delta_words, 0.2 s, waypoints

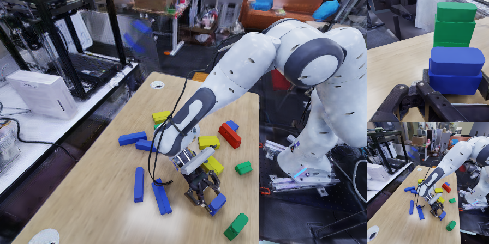R 150 655 232, 62 39 -69, -74 -2 -67, 63. Camera 693, 4 72 69, 100 -5 0

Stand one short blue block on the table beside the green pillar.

R left 10 down 10 tipaway 1 cw 1 tipright 1 close 40
